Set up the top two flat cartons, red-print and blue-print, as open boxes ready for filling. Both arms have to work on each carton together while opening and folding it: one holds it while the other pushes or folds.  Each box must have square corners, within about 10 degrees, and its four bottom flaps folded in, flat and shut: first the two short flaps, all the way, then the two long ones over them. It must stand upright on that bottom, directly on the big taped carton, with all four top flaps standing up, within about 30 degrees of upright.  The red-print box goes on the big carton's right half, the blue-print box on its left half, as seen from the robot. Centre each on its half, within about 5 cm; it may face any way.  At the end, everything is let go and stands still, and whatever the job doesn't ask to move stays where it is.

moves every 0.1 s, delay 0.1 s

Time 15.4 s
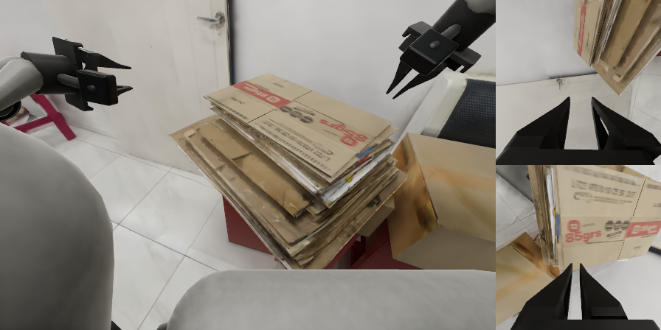C545 R573541339479595523436469570012e617498244 L445537350551534579482594471034e423500233

hold
R499504499 L504506513501502499500
R498509497 L507513525503504498500
R498512495 L510519532503505497500
R500509495 L509514522502503498500
R500508496 L508513523502503498500
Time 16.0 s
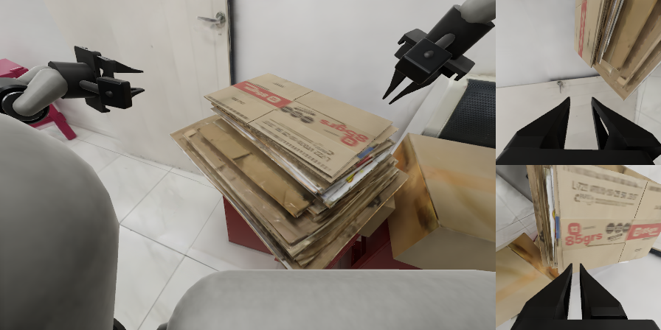C545 R573544338479595523435469570012e617498244 L449544360556530577483595475034e420505243

R498510496 L507514528503504498500
R497513495 L509517533504505497500
R499509496 L511516520501504497500
R500508496499501500500 L510514521502504497500
R499510496 L508513527503504497500
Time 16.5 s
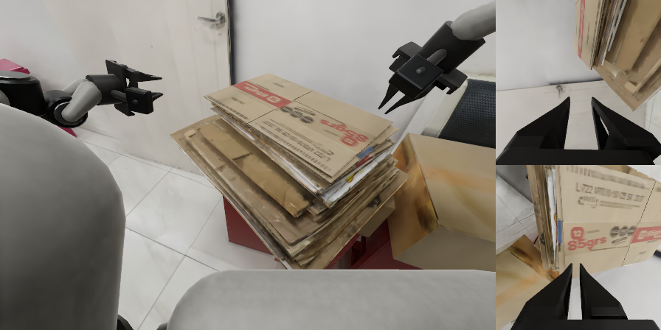C545 R572548337479595523436469570012e617498242 L452550371561525575485597480034e419515257

R498513495 L509515533504504497500
R498509496 L512517520501504497500
R499508496 L511516520502504497500
R499510495500501500500 L509514525504504497500e505537526
R498512494 L508514528504503496500e507542528
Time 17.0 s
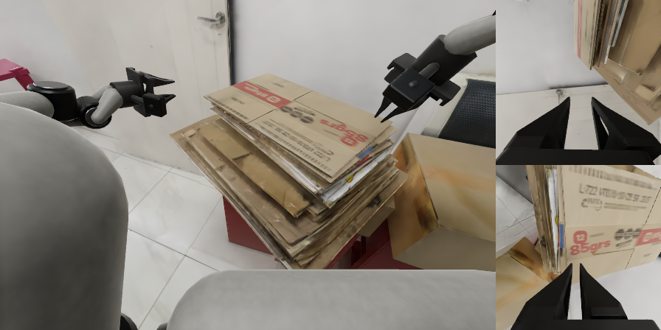C545 R571553335479595523436469571012e617499242 L454555385565516574488599490034e420527270

R499509496 L512523517500504496500
R499507497 L509525511500502496500
R499507497 L507515509503501496500
R499507496 L507508508505501496500
R500505497 L506507507504500496500e504527504
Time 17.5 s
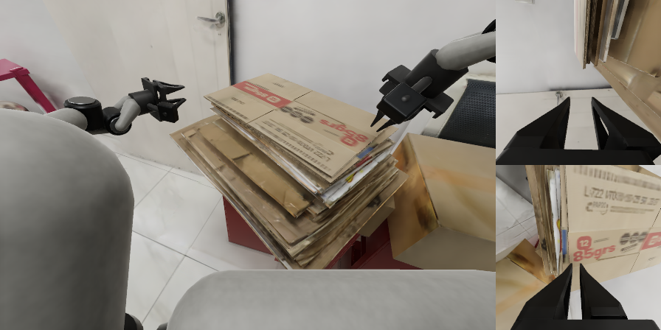C545 R570556334479595523436469571012e617499241 L459564391569509572493600494034e423541278

R500504497 L504507505503500496500e503528502
R500504498 L506513501
R499504498 L507512500500502498500
R500503498500501500500 L504505502e504518501
R499503498 L500502504502500498500e504520500
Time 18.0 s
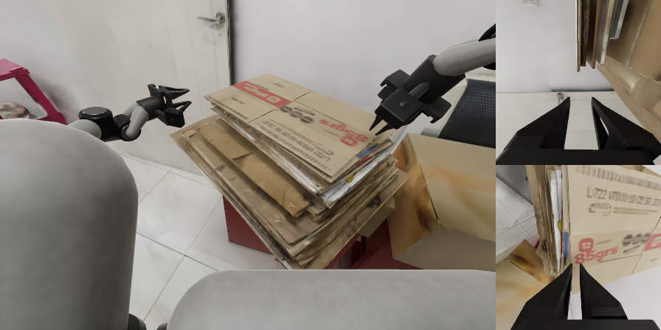C545 R570558333480595523437469571012e617499240 L459565394569502572498600499034e426550280

R500503498 L503507502
R500502498 L507510500500501498500
R500501499 L502505500e503512500
Le502509499
L501502499
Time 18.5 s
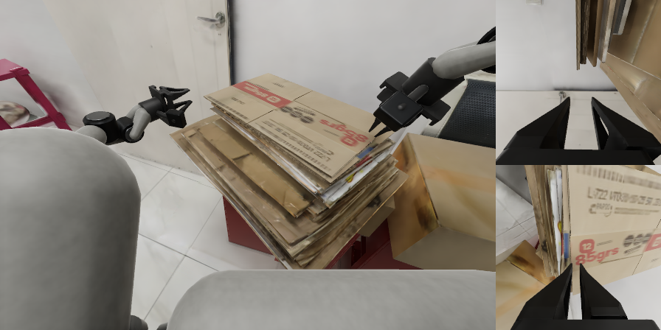C545 R570558333480595523437469571012e617499240 L460568394569500573500600500034e427555280

L503500499
L503500500
L502498500
hold
hold
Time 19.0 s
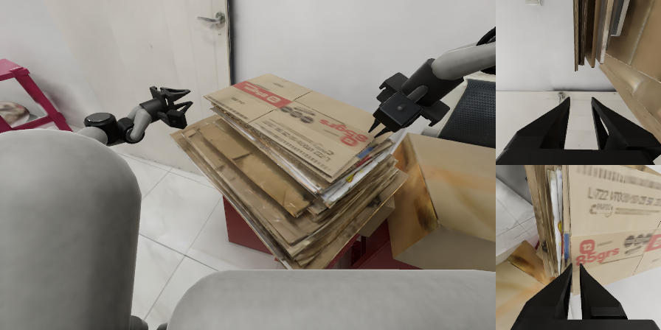C545 R570559333480595523437469571012e617499241 L461568394570500572500600500034e427556280

hold
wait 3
R498509499494501495500
R497519497488501490500 L499498501
R495518497490499493500 L499498500
R496510499497498498500 L498498500e502510499
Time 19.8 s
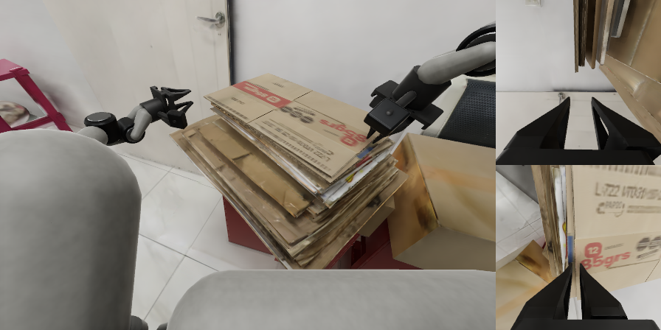C545 R568564332487598514435481574012e617500244 L461568394570501572499600500034e427557280

R502505500 L499497500e503512499
R502505500 L503500499
R498503504 L506503498
R494501508 L503501499
R490499514 L502499499
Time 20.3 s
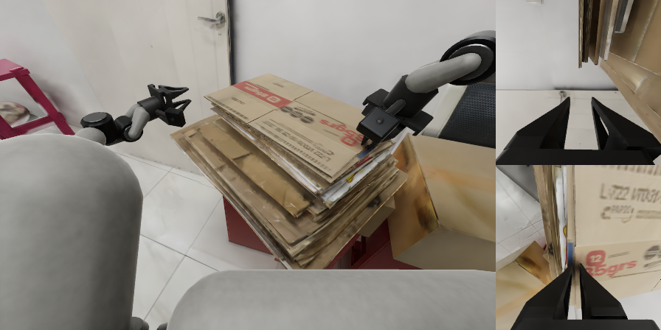C545 R568566332488598514436482574012e617502248 L460567395569500572500600500034e428560279

R486500517 L502498499e503507500
R486500516 L502499499e504508500
R487499514 L503499499
R490499511 L503502499
R495499507 L503501499
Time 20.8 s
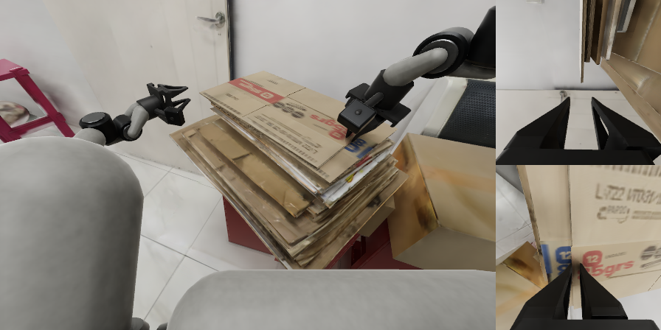C545 R562566340487598514436481574012e617503256 L460566395569500572500600500034e428561279

R496499505
R497499506
R496499506
R497499506 Le503505501
R497499505 Le503505501
